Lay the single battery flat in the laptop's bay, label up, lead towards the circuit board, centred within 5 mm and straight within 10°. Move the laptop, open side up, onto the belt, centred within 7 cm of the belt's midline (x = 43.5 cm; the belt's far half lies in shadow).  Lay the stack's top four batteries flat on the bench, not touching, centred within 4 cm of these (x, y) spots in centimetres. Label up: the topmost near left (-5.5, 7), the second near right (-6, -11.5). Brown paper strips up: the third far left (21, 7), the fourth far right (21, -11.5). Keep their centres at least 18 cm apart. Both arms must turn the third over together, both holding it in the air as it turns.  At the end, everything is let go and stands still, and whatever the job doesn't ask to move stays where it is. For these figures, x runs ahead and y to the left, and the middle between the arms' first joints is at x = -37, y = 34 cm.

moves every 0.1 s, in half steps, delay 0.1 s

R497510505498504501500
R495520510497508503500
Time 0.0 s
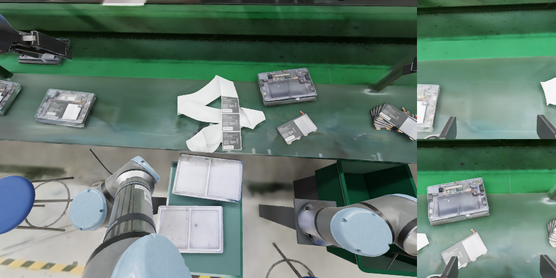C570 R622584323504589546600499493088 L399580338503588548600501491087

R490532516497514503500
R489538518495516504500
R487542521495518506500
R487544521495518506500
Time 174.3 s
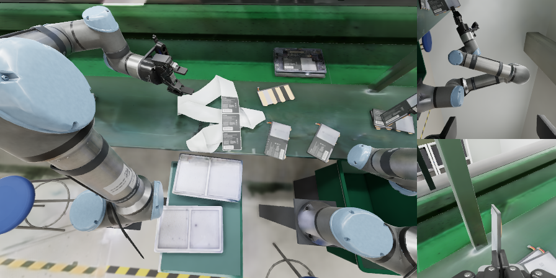C570 R687639332544543579587502450004 L485604333590489457490401505087

R502500499413418345496
R502500499410416344496
R502500499409414340496
R502500499417420352496
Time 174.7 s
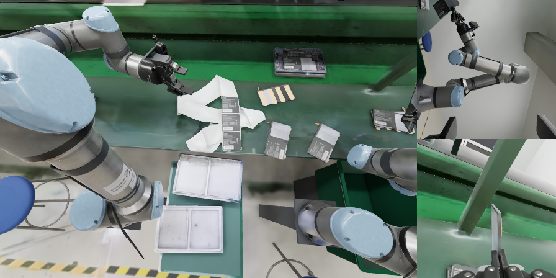C570 R687639332544543579580442486005 L485604333590489457490401505087

R502500499422428363496
R502500499435438384496
R500498500448450405496
R500498500464466436496
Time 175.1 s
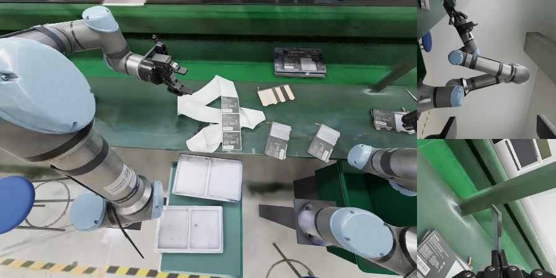C570 R687639332545543579539412526005 L485604333590489457490401505087

R500500500478480461496
R500500500488490481496
R500500500495494491496
hold
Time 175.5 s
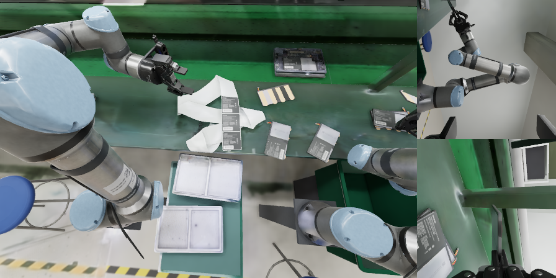C570 R687639332545543578522410537005 L485604333590489457490401505087

hold
R494504508
R476518532497498503496
R447538565494494508496
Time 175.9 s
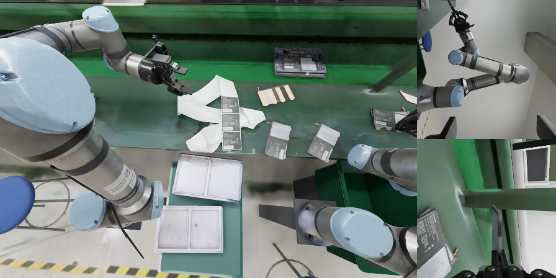C570 R687640332545543579521410537005 L485604333590489457490401505087

R406560602491492511496
R365580632488488514496
R322596651484486515496
R351578621486488510496
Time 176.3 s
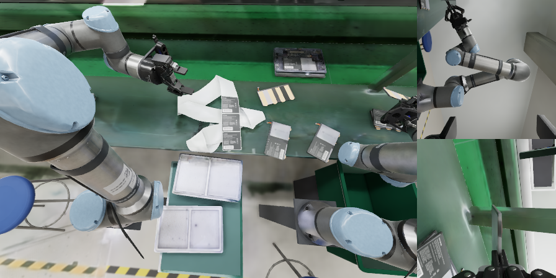C570 R675647345539548578523412542005 L485604333590489457490401505087

R326584621486486509496
R303588615487486506496
R275592613487484504496
R317572586490488503496
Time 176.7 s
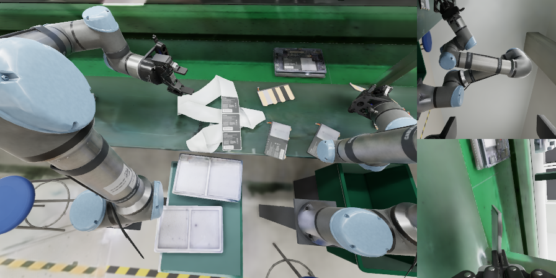C570 R653658360533554578523416549005 L485604333590489457490401505087

R314570574492486500496
R321562559493488498496
R333556547493488498496
R362544534495490497496
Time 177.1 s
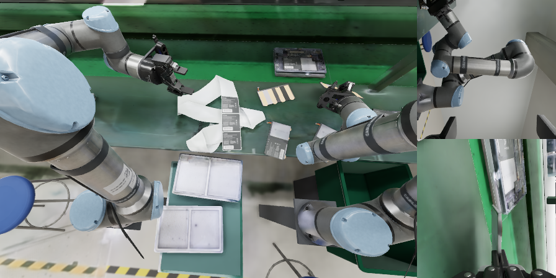C570 R631666368528557577520418553005 L485604333590489457490401505087

R406530521498494499496
R443518511
R470510505
R484504503
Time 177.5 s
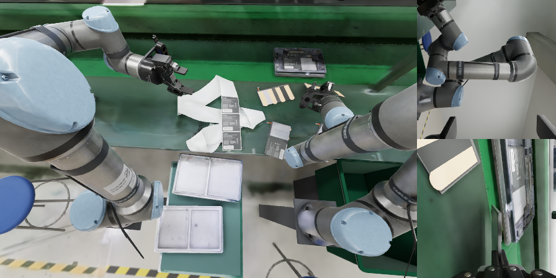C570 R620670371526558577518418555005 L485604333590489457490401505087

R492502502
R496500501
hold
hold
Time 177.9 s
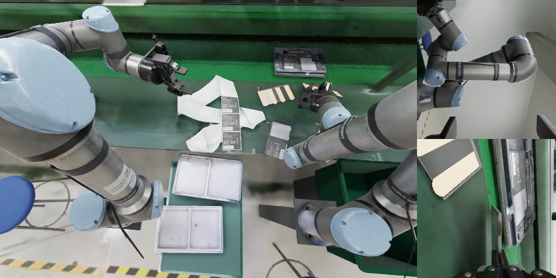C570 R619670371526558577518418555005 L485604333590489457490401505087

hold
hold
R500506500
R500514500
R500520500
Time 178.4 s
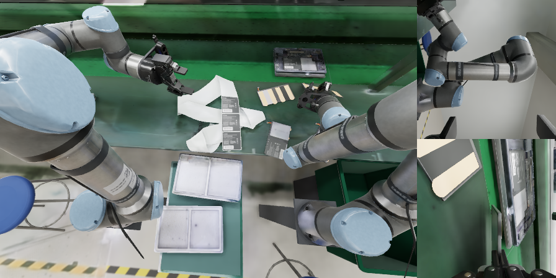C570 R619670371527558577518418555005 L485604333590489457490401505087

R500522500
R500518500500500500519
R500512500500500500519
R501506502500500500519
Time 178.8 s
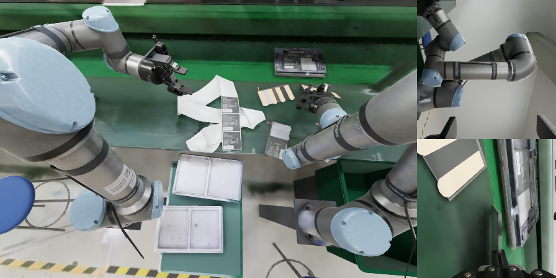C570 R619673371527558577518418555005 L485604333590489457490401505087

R501502502500500500519
R500500500500500500507
hold
hold
